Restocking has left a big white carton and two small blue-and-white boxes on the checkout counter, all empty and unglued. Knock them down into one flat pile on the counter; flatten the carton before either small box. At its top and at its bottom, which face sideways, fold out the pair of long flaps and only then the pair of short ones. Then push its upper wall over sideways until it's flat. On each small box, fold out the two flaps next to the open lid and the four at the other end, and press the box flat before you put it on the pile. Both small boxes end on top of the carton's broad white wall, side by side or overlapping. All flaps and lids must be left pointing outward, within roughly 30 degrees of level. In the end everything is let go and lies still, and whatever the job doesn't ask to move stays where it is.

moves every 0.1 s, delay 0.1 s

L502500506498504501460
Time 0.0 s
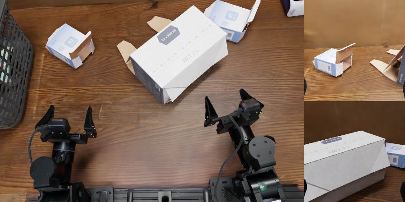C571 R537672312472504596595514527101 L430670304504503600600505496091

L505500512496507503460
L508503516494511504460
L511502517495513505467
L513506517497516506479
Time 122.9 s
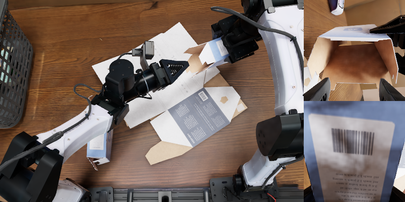C571 R535659340474596513540523412061 L511663329588517545528406480051

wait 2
R500500500506479497490 L488507495497501501500
R500500500512457493490 L477514490494501502500
R499500500517439490490 L472512487494501501500
R500500500520430489490 L469513486493501501500
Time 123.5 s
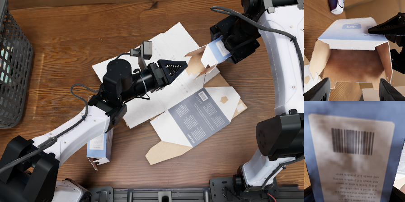C571 R534659339474596513564528429061 L507661328588517545528406481051

R500500500521426488490 L471513486493502501500
R500500500522424488490 L472512486493502501500
R500500500522423488490 L472511486493502501500
R501500500522422487490 L473511486493502501500
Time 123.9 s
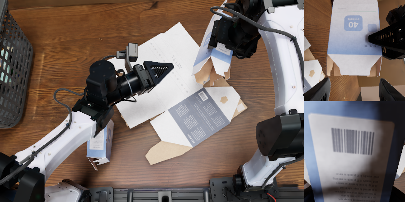C571 R534659339474596514597526504061 L497659326587519545528405485051

R501500500521425488490 L475511486494502501500
R501500500519432489490 L478512487494502501500
R501501500516443491490 L481514488495502501500
R501502500513453492490 L488513492497502501500
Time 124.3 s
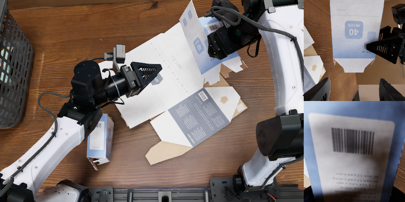C571 R534659339474595515579512560061 L491657324587519545527405488051

R501502500510462494490 L494513494498502501500
R502502500508468495490 L498513496498502501500
R501502500507471496490 L498510498
R501502500507473496490 L499508499499501501500
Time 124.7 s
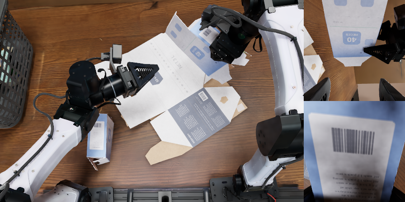C571 R534659339474595515555502584061 L491656323588519545527405487051

R501502500506474496490 L499505500500501501500
R501503500504481497490 L499504500
R501503500508466495490 L499504500
R501503500512451492490 L499504500
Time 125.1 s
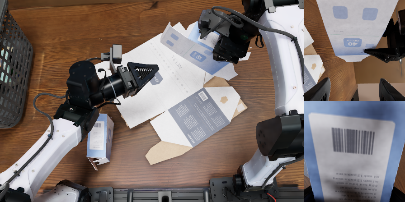C571 R535658339474595515534494594061 L491656323588519545527405487051

R501503500516436490490 L499504500
R501504500518429488490 L499504500
R501506499513447491490 L499504500
R500506499507467495490 L499504500
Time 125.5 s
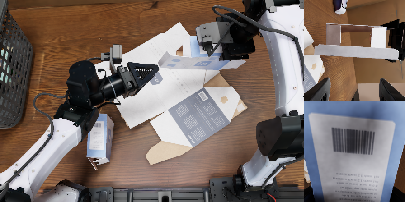C571 R535658339474595517470476592061 L491656323588519544527405486051

R500506499502483498490 L499504501
R500506499500491499490 L499504501
R500506499499495500490 L499504501
R500506499498497500490 L499504501
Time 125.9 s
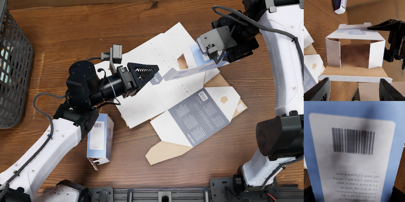C571 R535658339474595517461474588061 L491656323588519544527405486051

R500506499 L500504501
R500506499 L500504501
R500506499 L500503501
R500506499
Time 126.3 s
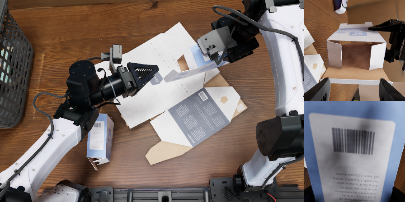C571 R535658339474595516459474588061 L491657323588519544527405486051

R500505499
R499504499
R499502498
R499502498
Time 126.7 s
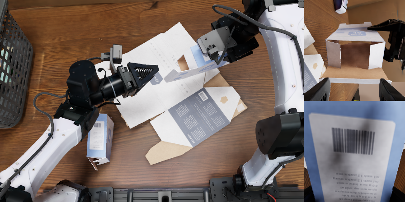C571 R535659340474595515460475588061 L491657323588519544528405487051

R500501498
hold
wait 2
L499512499500502495500
L499523499499504490500
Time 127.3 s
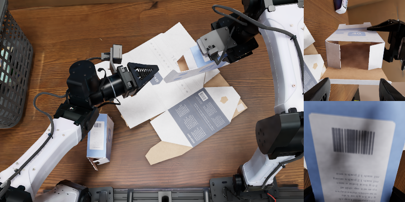C571 R535659339473595515460475588061 L491655325589513544524405480051

L500526495497505487500
L502524492494507486500
L505510490496508485500
L507506490496508484500
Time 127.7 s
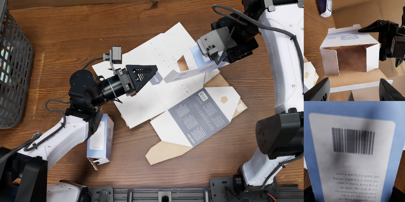C571 R535659339473595515460475588061 L491658325592497540509405471051

L516505498493506489500
L526503508490503495500
L530493514494500497500
L533483517500498497500
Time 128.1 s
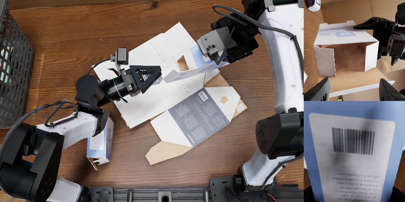C571 R535659339473595515460475588061 L497659326593492535501403476051

L533486518501497497500
L524494512499497498500
L522496507
L522496504
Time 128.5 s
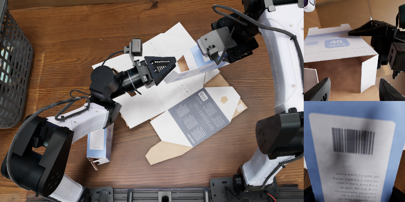C571 R535659339473595515460475588061 L505657330593491536500403476051

L525495502
L521495503
L516494504
L509485502504498499500
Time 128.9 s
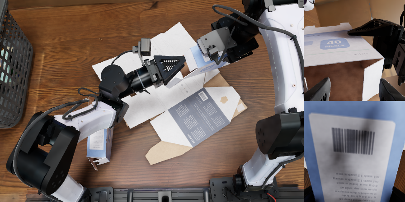C571 R535659339473595515460475588061 L511657331593491537500403477051

L505478499506499498500
L503479498506499497500
L503480497505499497500
L503481496505499497500
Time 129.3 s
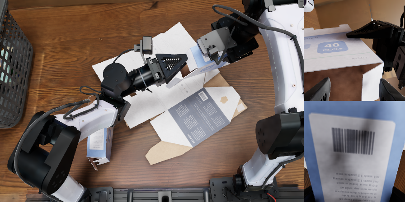C571 R535659339473595515460475588061 L511656331592492537501403477051

L503481496505499497500
L503481496505499497500
L503481496505500497500
L502482497504500498500
L501486498503500498500
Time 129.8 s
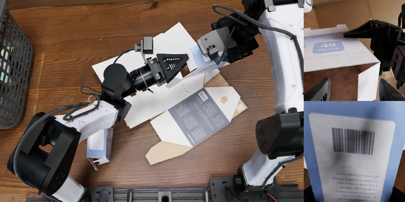C571 R535659339473595515460475588061 L512654331592489537499403474051

L500492499
hold
hold
hold
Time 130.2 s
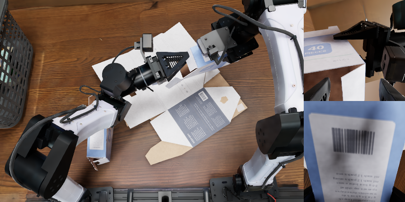C571 R535659339473595515460475588061 L512651330592488537498404472051

L502496499
L503490498
L502486497500499501500
L498484495500499502500
L496486495498498507500
L495487495496496511500
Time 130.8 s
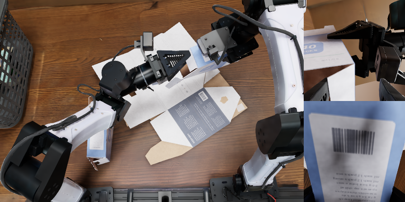C571 R535659339473595515460475588061 L512649329592493538502403477051

L496483495497495514500
L497480496499495515500
L497479502500495516500
L496479508500495517500
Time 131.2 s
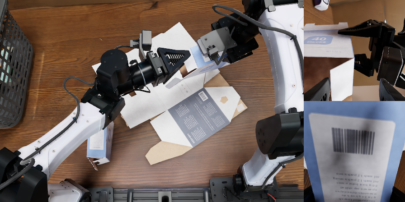C571 R535659339473595514460475588061 L511646327590516542522403489051

L494482509502495512500
L491486508504496508500
L484502495501497507500
L479514483497498507500
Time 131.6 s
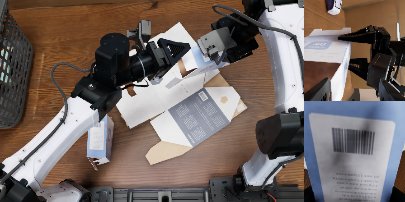C571 R535659339473595514460475588061 L509642329585526545534406491051

L480516481497499505500
L478510485496498507500
L477504492495496510500
L481516501495496510500
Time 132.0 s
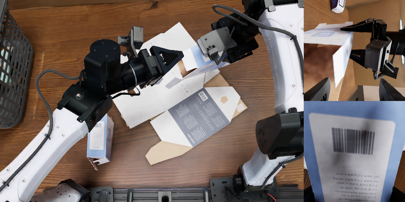C571 R535659339473595514460475588061 L503642321582535544541409495051

L487521509499497508500
L490538512497497508500
L492540510495498507500
L491555510492498508500
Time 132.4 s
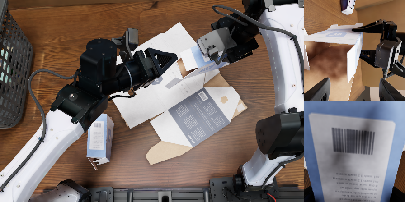C571 R535659339473595514460475588061 L501643323580537547544411493051

L490565509490498509500
L489573509489498511500
L491562506490498509500
L489560506491498509500
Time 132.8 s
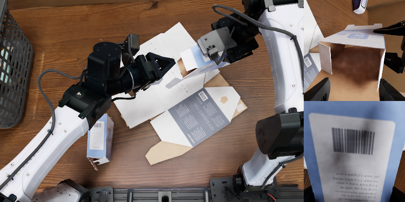C571 R535659339473595514460475588061 L499656325577544546551414499051

L487561506492497509500
L487557505492497509500
L502545509494499506500
L517527515498500503500
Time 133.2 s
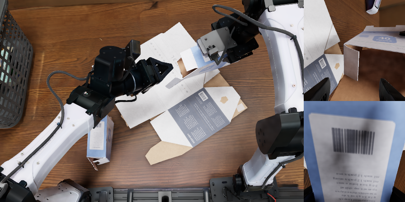C571 R535659339473595514460475588061 L498665328574548547554416501051

L517522512
L519521512
L519519514
L514531509495499502500
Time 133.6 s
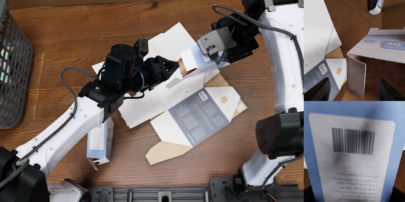C571 R535659339473595514460475588061 L504668332574548547555417498051

L506543501491499504500
L498541499491499502500
L493539499492499501500
L488532495493500500500
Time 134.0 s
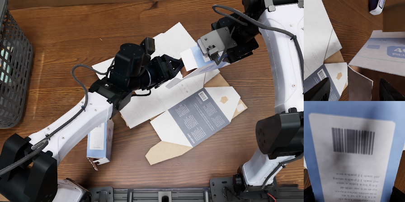C571 R535659339473595514460475588061 L507672334574548547555417498051

L485526490494500499500
L483533491495502494500
L483541490495504491500
L483544488495505488500
